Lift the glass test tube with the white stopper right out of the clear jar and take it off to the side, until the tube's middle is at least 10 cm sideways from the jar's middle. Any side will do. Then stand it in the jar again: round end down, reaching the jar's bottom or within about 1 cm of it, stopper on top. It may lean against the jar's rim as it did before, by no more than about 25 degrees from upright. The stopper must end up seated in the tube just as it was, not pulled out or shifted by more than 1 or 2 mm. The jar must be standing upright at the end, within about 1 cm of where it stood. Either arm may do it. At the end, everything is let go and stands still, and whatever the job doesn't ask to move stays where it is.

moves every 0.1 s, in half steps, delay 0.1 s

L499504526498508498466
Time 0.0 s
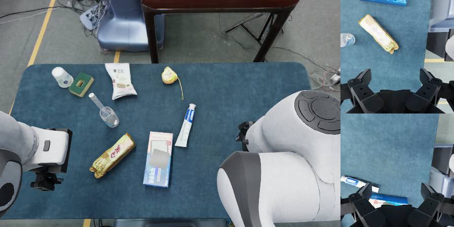C567 R548650278499600502505502400085e553566158 L424649273497600500503500400085e429566156

L498508550498516494466
L499512572496520492470
L499512572496522490480
L501506566496520492489
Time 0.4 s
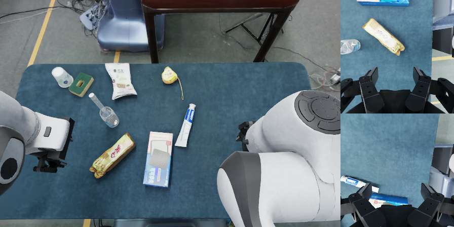C567 R548650278499600502505502400085e553566158 L423651283501600499491499400057e427561167

L497508566496520492500
L499510570496522492500
L499510568496520492500
L499508568496520492500
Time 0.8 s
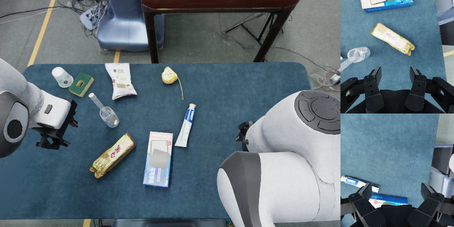C567 R548650278499600502505502400085e553566158 L423653297506600496475497403051e425558184

L499508568496522490500
L499508566496522490500
L497510566496520492500
L501508566496522492500
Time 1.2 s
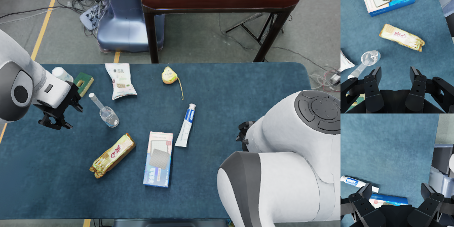C567 R548650278499600502505502400085e553566158 L422655311511599492460497408051e425558201

L501510566496520492500
L499514568494520492500
L499514564496522492500
L499512558496518492500
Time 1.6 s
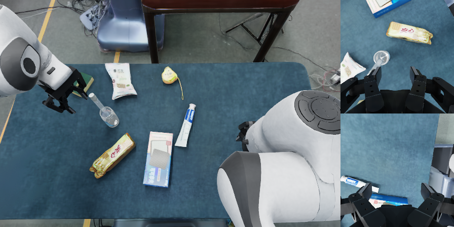C567 R548650278499600502505502400085e553566158 L422658325514598488446498416051e425562217

L498506536498510494500
L501510526498510496500
L503514522498512496500
L503520524496510496500
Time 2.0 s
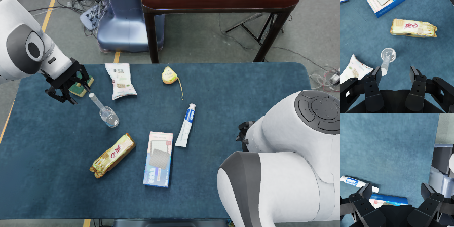C567 R548650278499600502505502400085e553566158 L422661332517598485438499422051e426566227

L501516522498508496500
L501508516500506496500
L503506512498504498500
L501510512498504498500
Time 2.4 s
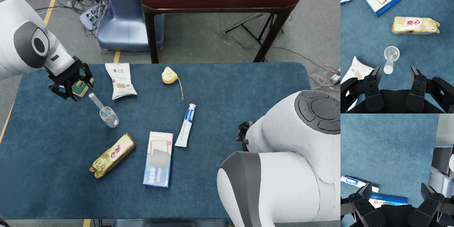C567 R548650278499600502505502400085e553566158 L422664336518597483434499425051e425569232

L501510514498506498500
L501508512500506498500
L502504508
L502502504
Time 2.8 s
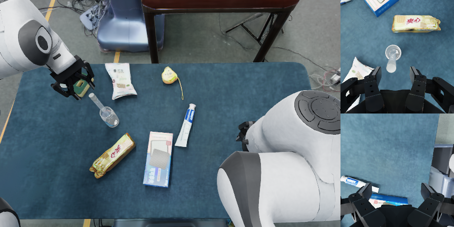C567 R548650278499600502505502400085e553566158 L423666338518597482431499428051e425570235

hold
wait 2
L506516504
L510530506
L514552501
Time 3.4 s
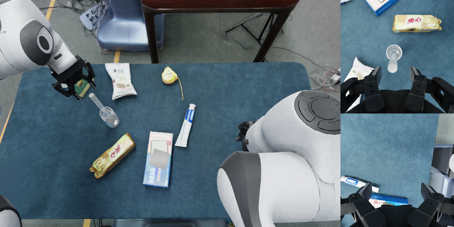C567 R548650278499600502505502400085e553566158 L423667339518597482431500428051e426571236

L512554495
L508536492
L506526496
L506524496
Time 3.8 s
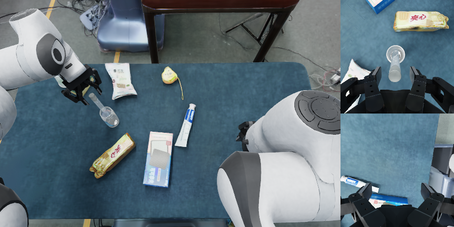C567 R548650278499600502505502400085e553566158 L425677338518597482431499428051e426573238

L506530494
L506526494498500502500
L504516496
L502512498
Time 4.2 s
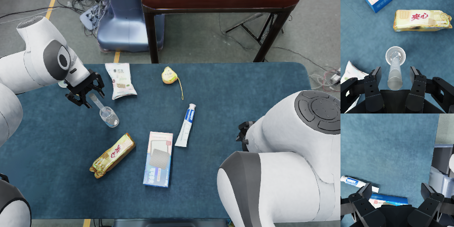C567 R548650278499600502505502400085e553566158 L427682337518597481431499428051e426573239

L500514498
L502516496
L502516496
L502512498
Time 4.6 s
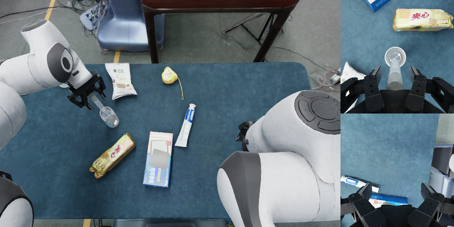C567 R548650278499600502505502400085e553566158 L427685337518597481431498428051e427574240

L502504498
hold
hold
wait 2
L500500498500500500460
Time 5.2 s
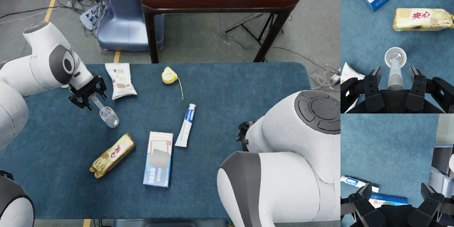C567 R548650278499600502505502400085e553566158 L427685337517597481431498428051e427574240

L500500500502500500460
L500500500502500500460
L500500498500500500463
L500500500500500500472
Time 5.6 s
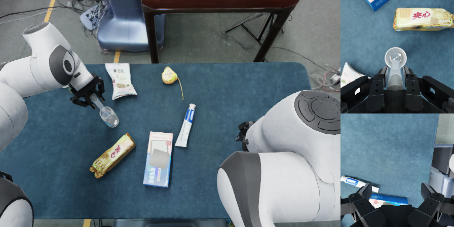C567 R548650278499600502505502400085e553566158 L427685336517597482431499428024e427574240

L498500500500500500480
L500500502500500500480
L500500502500500500480
L500500502
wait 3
L498486500
L496472502
L494444504
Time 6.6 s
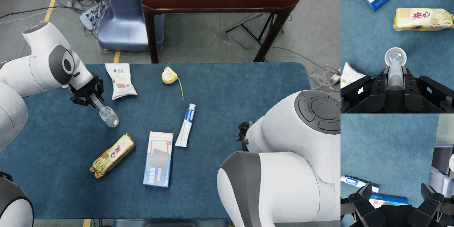C567 R548650278499600502505502400085e553566158 L427684337518597482431499428020e427573239

L494426506
L492410506
L490404506
L488404505
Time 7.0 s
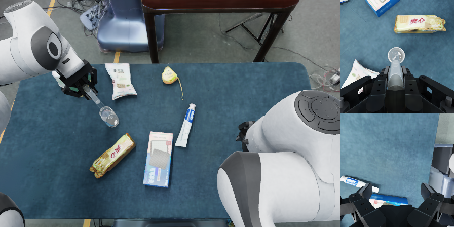C567 R548650278499600502505502400085e553566158 L426668338518597482431499428020e426571236

L486406507
L466434508
L446458508
L444480505
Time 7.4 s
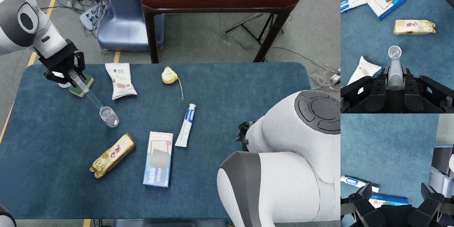C567 R548650278499600502505502400085e553566158 L421651340517597482431499428020e425570234

L448490508
L454494506
L452500504
L462500502
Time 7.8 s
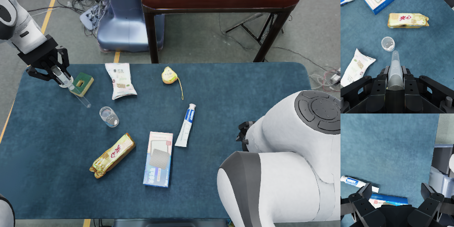C567 R548650278499600502505502400085e553566158 L409649341518597482431499428020e422572237

L480498503
L484498503
L480500501
L478500501
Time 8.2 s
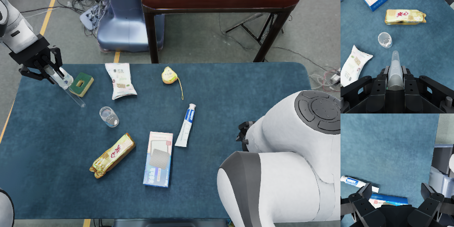C567 R548650278499600502505502400085e553566158 L404649342518597482431499428020e420573238

L484498501
L488498501
L486498501
L482500499
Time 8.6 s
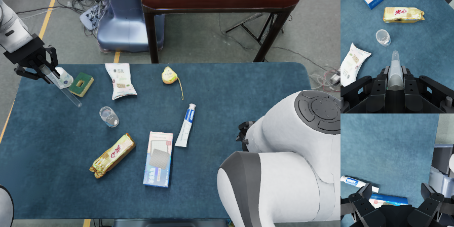C567 R548650278499600502505502400085e553566158 L401649343518597482431499428020e419574239

L488500499
L496498500
hold
hold
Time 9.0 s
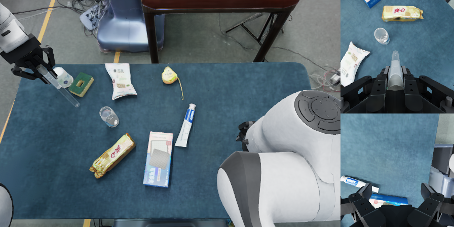C567 R548650278499600502505502400085e553566158 L399649343518597482431499428020e419574240

hold
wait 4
L520500497
L542502496
L564502493
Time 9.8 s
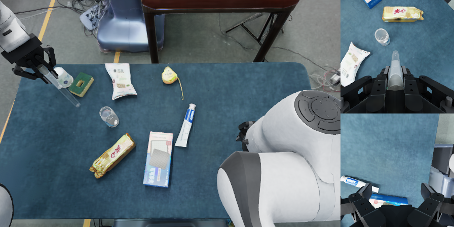C567 R548650278499600502505502400085e553566158 L402649342518597481431499428020e419574239

L568502491
L556502491
L546506494
L538510496
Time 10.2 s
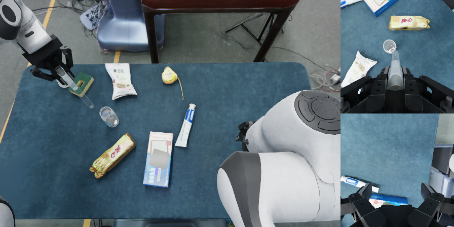C567 R548650278499600502505502400085e553566158 L415649341518597481431498428020e423571236

L534512496
L528508495
L522504495
L516504497
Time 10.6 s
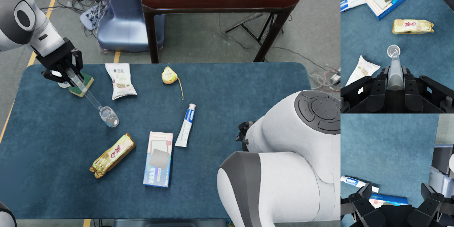C567 R548650278499600502505502400085e553566158 L421651340517597481431498428020e424570235

L510508498
L506514498
L506516498
L508516498
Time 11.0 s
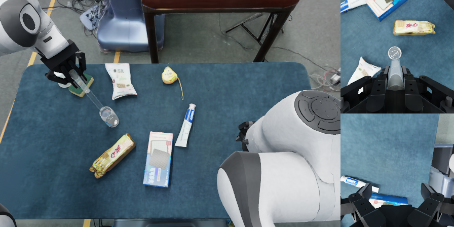C567 R548650278499600502505502400085e553566158 L423652340517597481431498428020e425570234

L506514498
L504508498
hold
hold
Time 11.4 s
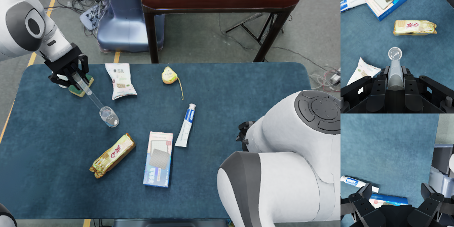C567 R548650278499600502505502400085e553566158 L424655339517597481431498428020e425570234

hold
hold
hold
hold
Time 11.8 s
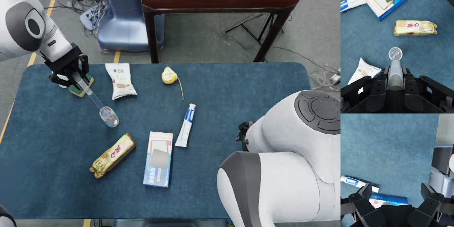C567 R548650278499600502505502400085e553566158 L424655339517597481431499428020e425570234

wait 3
L502522498
L504544496
L506566494
L506570496
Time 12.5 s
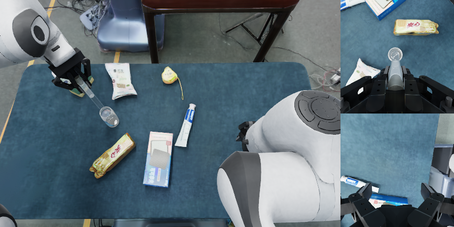C567 R548650278499600502505502400085e553566158 L425661339517597481431498428020e425570234

L506560496
L504556496
L504550496
L504544498
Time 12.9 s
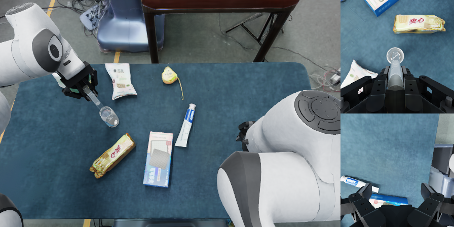C567 R548650278499600502505502400085e553566158 L426673337517597481431498428020e426571236

L506534498
L504522500
L502520500
L502520500
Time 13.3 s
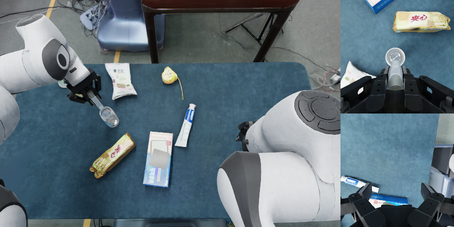C567 R548650278499600502505502400085e553566158 L427680337517597481431498428020e426572238

L502518500
L502516500
L502512500
L502514500
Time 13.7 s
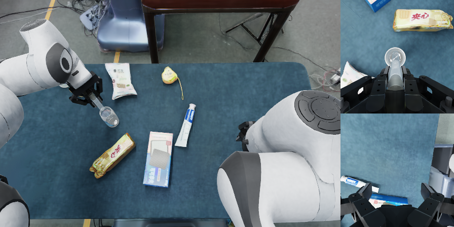C567 R548650278499600502505502400085e553566158 L427683336517597482431498428020e426573239

L502514500
L502508502
L502504502
L500500502
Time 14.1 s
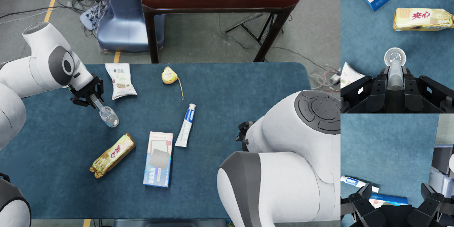C567 R548650278499600502505502400085e553566158 L427685336517597482431499428020e426573239

hold
L500500500500502498531
L500500500500502498531
L500500500500500500530
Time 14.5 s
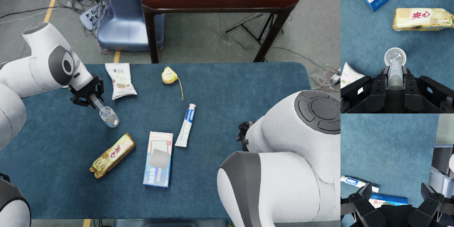C567 R548650278499600502505502400085e553566158 L427685336518597482431499428025e426573239

L500500500498500500522
L500500500498500500513
hold
hold
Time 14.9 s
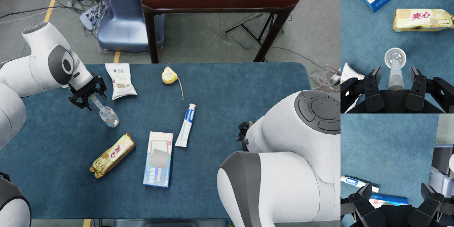C567 R548650278499600502505502400085e553566158 L427685336518597481431499428051e426574240

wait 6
L498482504
L494464508
L485426513
L481406517
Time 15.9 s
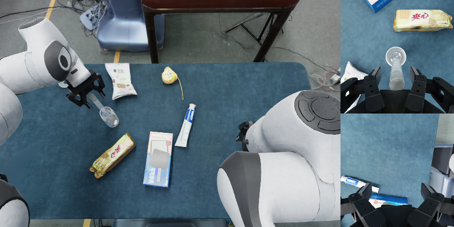C567 R548650278499600502505502400085e553566158 L426680338518597481431499428051e425573239

L481398519
L483404519
L492448510
L498486502
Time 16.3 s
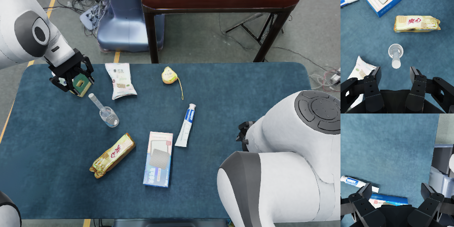C567 R548650278499600502505502400085e553566158 L422660341518597481431499428051e424572237

L502512498
L502506502
L502496502
hold
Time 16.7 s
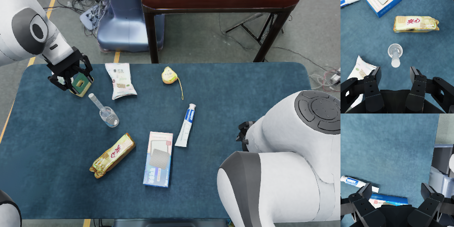C567 R548650278499600502505502400085e553566158 L422660341518596481431499428051e424572237

hold
hold
hold
hold
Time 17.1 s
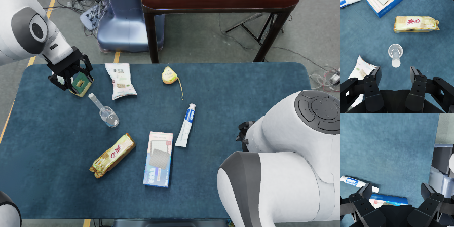C567 R548650278499600502505502400085e553566158 L422660341518597481431499428051e424572237

hold
hold
hold
hold
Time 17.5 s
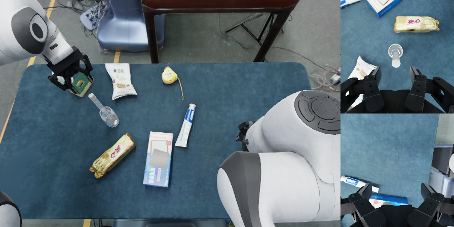C567 R548650278499600502505502400085e553566158 L423660341518596481431499428051e424572237

hold
hold
hold
hold
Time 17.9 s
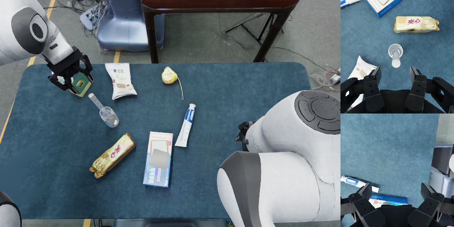C567 R548650278499600502505502400085e553566158 L423660341518596481431499428051e424572237

done
